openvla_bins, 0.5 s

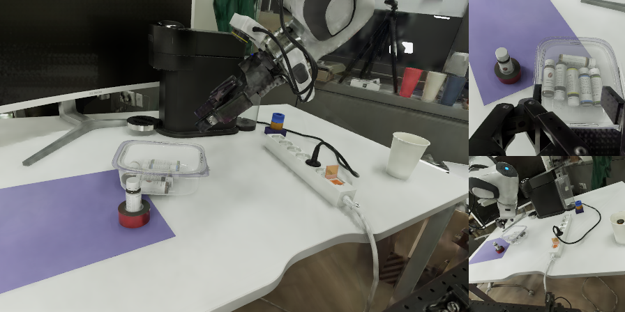R -64 -68 554, -80 57 17, -13 -45 88, 66. Camera 335, 12 -90 -42

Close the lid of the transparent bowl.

128 128 128 128 129 127 255
